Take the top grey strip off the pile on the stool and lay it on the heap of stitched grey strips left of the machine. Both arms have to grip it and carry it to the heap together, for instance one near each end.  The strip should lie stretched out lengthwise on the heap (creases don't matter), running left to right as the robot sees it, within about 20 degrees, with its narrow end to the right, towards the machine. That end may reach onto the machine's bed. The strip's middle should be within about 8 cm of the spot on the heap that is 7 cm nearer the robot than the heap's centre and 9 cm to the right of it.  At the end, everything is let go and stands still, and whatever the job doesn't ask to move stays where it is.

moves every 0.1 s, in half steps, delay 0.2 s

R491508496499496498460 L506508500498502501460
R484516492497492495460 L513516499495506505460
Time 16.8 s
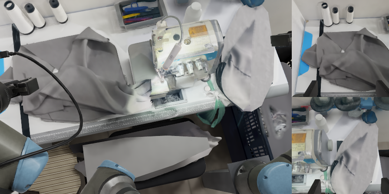C574 R599667341490589545598502519088 L421660305488586550598502519087

R479522486495490495460 L516524500492508506460
R479520486495490495470 L515522500492508506473
R479520486495490495486 L515522500494508507488
R476520488498490493495 L515524498494508507500
R478520488498492493500 L517524498494508507500
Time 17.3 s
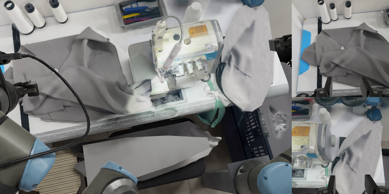C574 R595670339490591541597499525045 L424664304487588547599506515044

R480518489497492495500 L515520500492506506500
R483518487497492495500 L513518499494506507500
R481520487497490495500 L513520497493506504500
R479520486496490493500 L516524496493508504500
R481522487495490495500 L517524498492508506500
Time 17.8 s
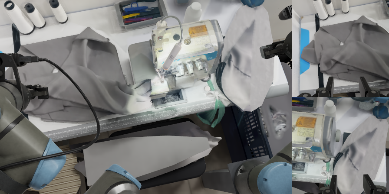C574 R590674336491592539595495532042 L427668304485589543599512509042

R479522486495490495500 L517526498494508507500
R479522486497490495500 L515524498494506507500
R479520486497490495500 L515522498492506506500
R483520487497492495500 L513520497492506506500
R483520485497492495500 L515522498493508504500
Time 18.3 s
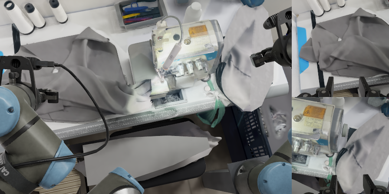C574 R585679333493593535592492539042 L431674303483591539599517502042

R481520485497492495500 L514524495495508505500
R482520483495490495500 L516524494493508504500
R481522485495490495500 L516524494493508504500
R482522483495490495500 L518522494493508504500
R482524483497490495500 L516524494493508504500
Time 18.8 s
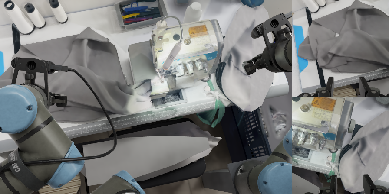C574 R581684329494595532588490546042 L434679302482592535598521495042

R482522483497490495500 L516524494492508506500
R483522485497490495500 L516524494492506506500
R484520483497490495500 L516524494495508505500
R484522483497490495500 L514524493495508505500
R482522481497490495500 L515524491493508504500
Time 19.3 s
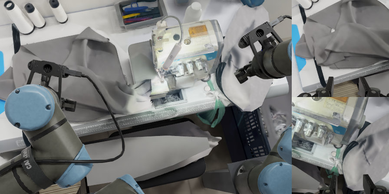C574 R577689326495596529584488553042 L438684301480593530596525488042

R484522483497492495500 L517524492492508506500
R484522482497490495500 L515524491493508504500
R484522482497490497500 L517526492493508504500
R484522482495490497500 L515524489493508504500
R484522482495490497500 L517524490493508504500
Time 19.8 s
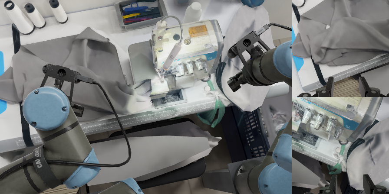C574 R573694322496596526579487560042 L442689299478594527594528481042

R484522482497490495500 L515524489493508504500
R484524482497490495500 L515524489493508504500
R484522482497490495500 L515526489493508504500
R484522482497490497500 L515524489493508504500
R485524480497490497500 L515524489493508504500
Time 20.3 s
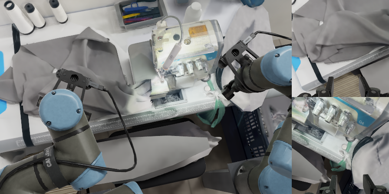C574 R569699318497597523574486566042 L445695296476594523592529473042

R485524480497490497500 L515524489493508504500
R485522480497488497500 L515526489493508504500
R484520482497488497500 L515524489493508504500
R486522482497490497500 L513524489493508504500
R486522480497490497500 L514524487493508502500
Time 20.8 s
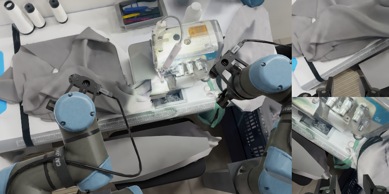C574 R566704313498598520568486572042 L449700294474595519589531466042

R487524478497490497500 L514526487491508502500
R486522480497490497500 L516526485491508504500
R486524480497490497500 L516526485491508504500
R486524480497488497500 L516526485493508504500
R485524480497488497500 L514524487493508502500
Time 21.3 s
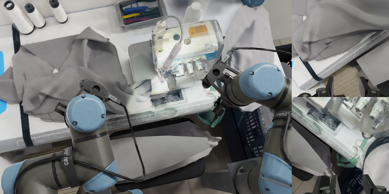C574 R563708309499598518562486577042 L452705291473595515586531459042

R486522480497490497500 L514524487493508504500
R486522480497490497500 L512524486493508502500
R488522481497490497500 L512526485493508504500
R488524481497488497500 L512526485491508502500
R489524479497488497500 L514524485491508504500
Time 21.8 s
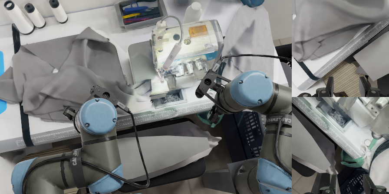C574 R560714304500599515554487583042 L455711287471595511582531451042

R489524479497488497500 L514526485491508502500
R489524479497490497500 L515526483493510504500
R488526481497490497500 L513526483493510502500
R490522483498490500500 L512522486493508502500
R490522483498490500500 L510522486493508502500
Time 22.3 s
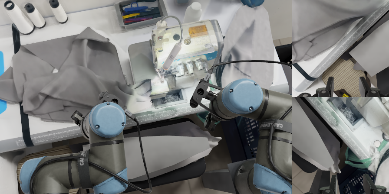C574 R557719300501599513547488588042 L458717284469595507577529444042

R490522481498488500500 L512524485491508502500
R491526479497488497500 L511528482491510502500
R491526479497488497500 L513526483491508502500
R491526479497490497500 L511526482491508504500
R491524479497488497500 L513526483491508504500
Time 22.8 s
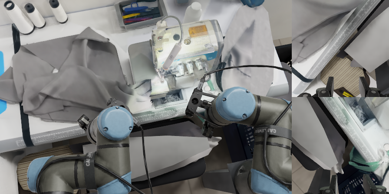C574 R555725296502599511539489592042 L461722280468595504573527437042

R491524479497488497500 L511528482491510502500
R492520483498490500500 L510522486494508500500
R494522484498490500500 L507522487494508500500
R494524484498490500500 L510524486493508502500
R493526480497488497500 L511528482491510502500
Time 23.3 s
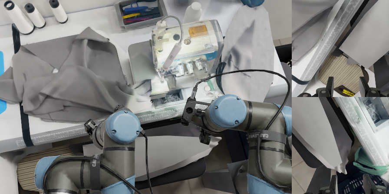C574 R553730291503600509531491595042 L463728277467594500568524431042

R493526480496488499500 L511526482491510502500
R493526480496488499500 L509526482491510502500
R494526482498488500500 L508526484493508502500
R492526482499488498500 L508526484493508502500
R495520486499490498500 L507522487493506502500
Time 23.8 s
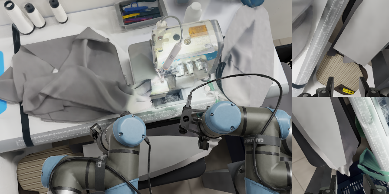C574 R552736287503600507522493597042 L465734273465594497562520425042

R495522486497490497500 L508522485493508502500
R496524484496490499500 L508524485492508500500
R494528482496488499500 L509528482492510500500
R496526483498488500500 L508528484492510500500
R496526483498488500500 L508528484491510502500
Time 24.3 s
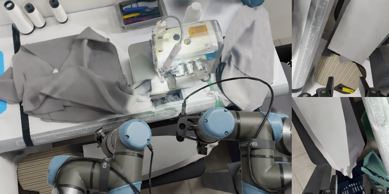C574 R551741284504600505514494599042 L467739269464593494558517420042

R496528483498488500500 L506526483491510502500
R494528482498488500500 L506528483491510502500
R497520487499490498500 L505520487494508500500
R497520489499490498500 L505522487494506500500
R497524489498488500500 L505524487494508500500
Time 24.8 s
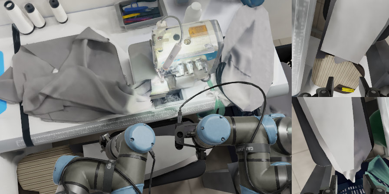C574 R550746280504600504505496600042 L469744266462592491552512415042

R496530484498486500500 L506530483492510500500
R498528485498486500500 L504528484492510500500
R498528485496488499500 L504528483492510500500
R497528487496488499500 L504530484491510502500
R498528485498488500500 L506530485491510502500
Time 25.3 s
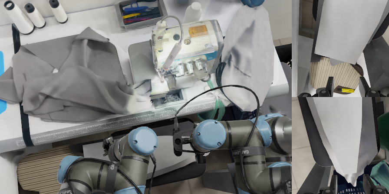C574 R549753277504600503495497600042 L470751262461591488545507411042

R499520489500490500500 L503520488494506500500
R500520492500490500500 L503520488494506499500
R500524494498490500500 L503522488494508499500
R498530491499488498500 L503530488492510500500
R499530489498488500500 L503530488492510500500
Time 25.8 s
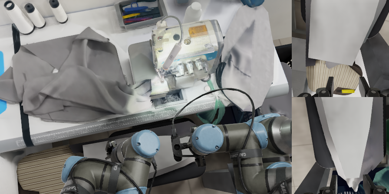C574 R549758274504600502486498599042 L471756259460591485539502408042

R499528489498486500500 L501530488492510500500
R501528490498486500500 L503528486492510500500
R498526491499488498500 L503528488494510500500
R500518494498492500500 L502520490496506501500
R499516496498492500500 L500518492496506499500
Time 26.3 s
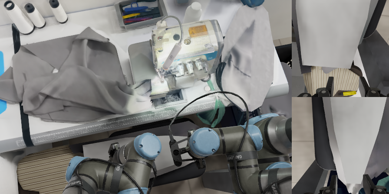C574 R549764272505600501476500597042 L472763256459590483532496405042

R501516496500492500500 L500516494494506499500
R501520496500492500500 L500520494494506499500
R501518496500492500500 L501518494496504501500
R501516496498494500500 L501516494496504499500
R499514496500494500500 L501514494496506499500
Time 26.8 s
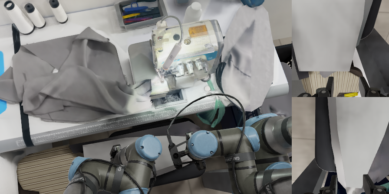C574 R549769271505600501470501595042 L472767255459589481527493404042

R499512496 L499512496
R500510498500494500500 L499512496498504501500
R500510498 L499510498
R500510498498494500500 L501510496498504500500
R500508498 L501508496
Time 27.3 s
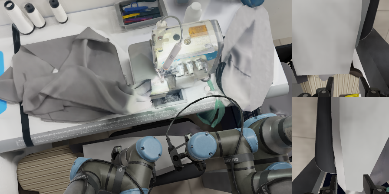C574 R548771271505600501467501594042 L472770254458589481525491404042

R500508498 L501508496498502500500
R500506498500498500500 L500508498498502501500
R500506498 L500508498
R500504498 L500506500498502500500
R500506500500498500500 L500504500
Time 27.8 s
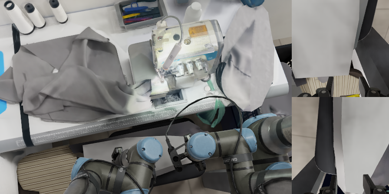C574 R549773270506600500464502593042 L472772253458588480522489403042

R500506500 L499506498
R500506500500496500500 L500506498498502500500
R500506498 L500506498
R500506498 L500506498
R499506498500498500500 L500504500500502500500
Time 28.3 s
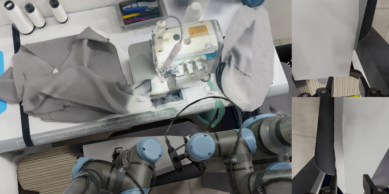C574 R549774270506600500462502593042 L472773253458588480521488403042

R500504500 L500506498
R500504500500496500500 L500506498498504500500
R500504500 L500506498
L500502498
hold
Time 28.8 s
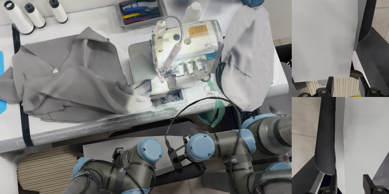C574 R549775270506600500461502592042 L472774253458588480520487403042

hold
hold
R500512500 L497512495
R502522500 L496522491
R504530501 L497532489
R502530500 L496530491
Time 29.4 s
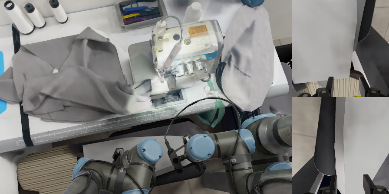C574 R548777270505600501460502592042 L472776252458588480519487403042

R502530500498500500500 L496530491
R502530499 L497530489502500500500
R504522499 L498524491
R502524499 L498524491
R502526500 L496524493
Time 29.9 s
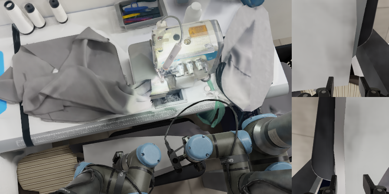C574 R549783270505600500460502592042 L471782250458588480519487403042

R502530500 L496528491
R502526500 L496526493
R502522500 L498524493500502500500
R502520500499500498500 L498522493
R502518499 L498518493
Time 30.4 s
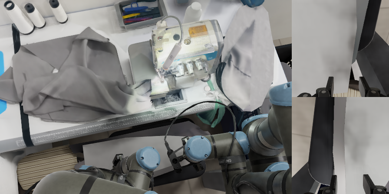C574 R549789270505600500460502592042 L471788248458588481519488403042

R500516498 L497516495
R500514500 L497516495
R500514500 L499516496
R502514500 L499514496
R500512498 L499512498
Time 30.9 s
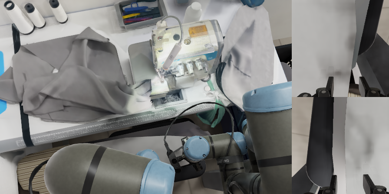C574 R550793270506600499460503592042 L470792247458589481518488402042

R502510500 L499510498
R500508500 L499508498
R500508500 L499506498
R500508498 L499508498
R500508498 L499508498
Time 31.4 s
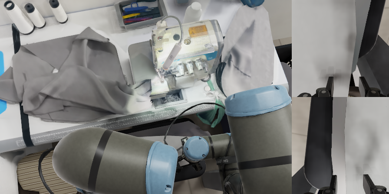C574 R550795270506600499460503592042 L470795246458589481518488402042

R500508500 L499508498
R500506500 L498506500
R500506500 L498506500
R498504500 L498504500
R498506500 L499504498
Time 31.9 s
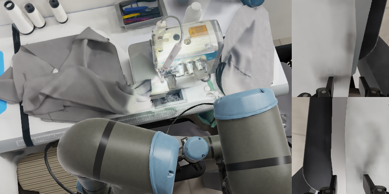C574 R550797270507600499460503592042 L470796245458589481518488402042

R498506500 L499504498
R500506500 L499506498
R500506500 L500506500
R500506500 L500506500
R500506500 L500506500
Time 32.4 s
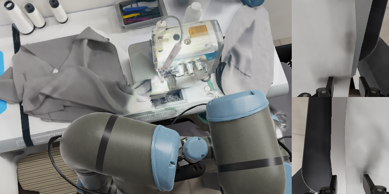C574 R550798270507600499460503592042 L470797245458589481518488402042

R498504500 L500506500
R498504500 L500504500
hold
hold
hold
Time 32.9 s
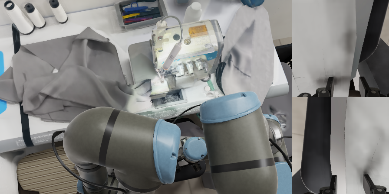C574 R550799270507600499460503592042 L470798245458588481518488402042

hold
R500500500500500500460 L500500500502500500460
R500500500500500500460 L500500500502500500460
R500500500500500500460 L500500500500500500460
R500500500500500500474 L498500500500500500476
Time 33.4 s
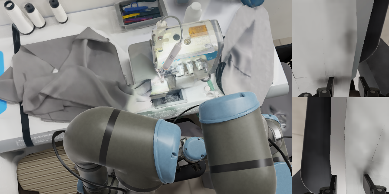C574 R550799270506600499460503592034 L470798245457589481518488402033

R502500500500500500490 L500500502500500500492
R502500500500500500492 L500500502502500500492
R500500500500500500492 L500500500500500500492
R500500500500500500492
hold
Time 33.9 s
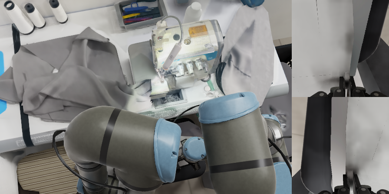C574 R550799270506600499460503592009 L470799245457588481518488402009

hold
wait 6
R501488504 L499490504
R500478508498500501492 L500478508
R499468512497500503492 L499470512501500496492
R497470512 L499470514
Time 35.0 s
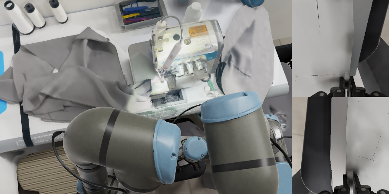C574 R550799270506600499460503592009 L470798245457589481518488402009

R497470512499500504492 L499470512
R498480508 L500478508
R499480506 L499478510501500496492
R497476505500502502492 L498476510
R494468509 L497470512501498496492
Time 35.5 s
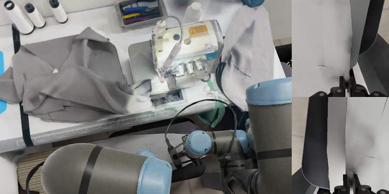C574 R549792273504600498460504592009 L469791247459589482518488402009

R493468511499502504492 L497470512501498496492
R494468509497500503492 L497468514
R494468509 L497468514501500496492
R494474507499500504492 L498474510
R494476507499502504492 L498476510501498496492
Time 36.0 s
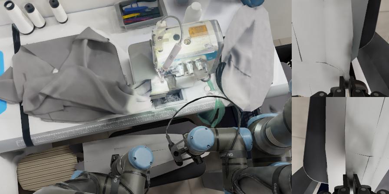C574 R549786275502600497461504592009 L469785249462591482518488402009

R494474507 L496474509
R492468508497504503492 L495468511501496496492
R492468506 L496468509501496496492
R492468506499504504492 L495468511501496494492
R492468506499504504492 L495468511
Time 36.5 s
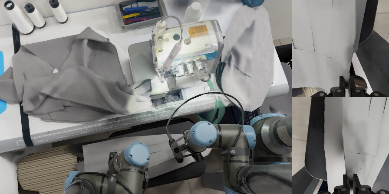C574 R548780276500600496462504592009 L468779251464592481519488403009

R492466508 L493468511501498496492
R492472506 L496472509
R490472506500502502492 L494472509502496499492
R490472506 L494470507502496499492
R490466506499504504492 L492468508500494498492
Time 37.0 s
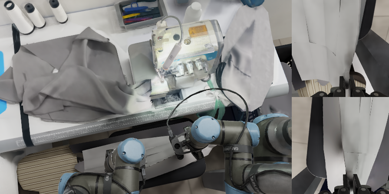C574 R546773278498600495464504593009 L466772253468593481521487403008

R490468506 L492468508
R488468505498504501492 L492468508500496498492
R488468505 L492468506502496499492
R488466505500504502492 L492468508500494498492
R490468506 L492468508
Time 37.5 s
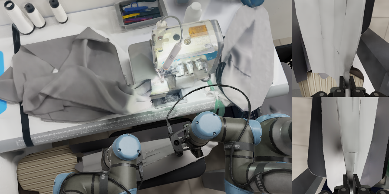C574 R544766279496600494467504594009 L465765254470593480525488404008

R488468507 L490468508
R488470507 L490468506
R486468507 L488468505
R486468505 L490468506
R486468505 L488468507502498500492
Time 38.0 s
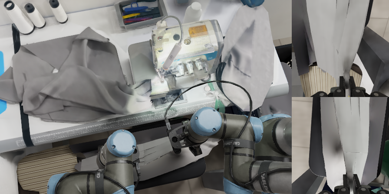C574 R542759281495600494468504595009 L463758255471593479527487404008

R486468505 L490468508
R486468507 L488468507
R486468507 L490470506
R486470507 L488470505
R486470507 L488470505
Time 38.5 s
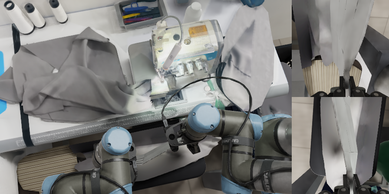C574 R539752282495600494468504595009 L460751256471594480528488405008

R484470506 L486468505
R484470506 L486468505
R484470504 L486468505
R484470506 L486470507500498500492
R484468506500498500492 L486470507
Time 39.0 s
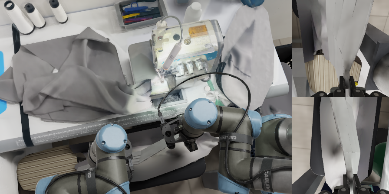C574 R536745283495600494468504595009 L457745257471594480528488405008

R484470506 L486470505
R484470506 L484470504
R484472506 L484470504
R482472506 L484472506
R482472506 L484470506
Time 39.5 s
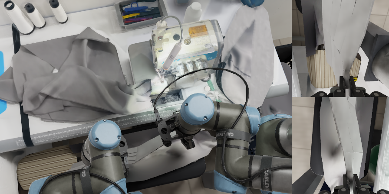C574 R533739285495600494467504594009 L454738258472594479528488405008

R482472508500498500492 L482472506500498500492
R482472508 L483470504
R482472508 L484472504
R482472506 L484470504
R483472508 L484472506
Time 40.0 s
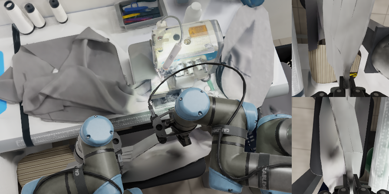C574 R529733286496600494466504594009 L451733259472594479529487405008

R482474508500498500492 L482472506
R481474510 L482474508500498500492
R480474507 L480474507
R481474510 L482474508
R479474509 L482474506
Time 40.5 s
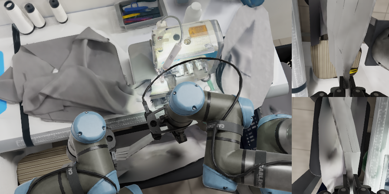C574 R525727288496600494466504594009 L447726260472594479530487405008

R481474510500498498492 L482474506
R482474508 L482474506500498500492
R481476510 L482476508
R479476511 L482478508
R478476513 L479478509
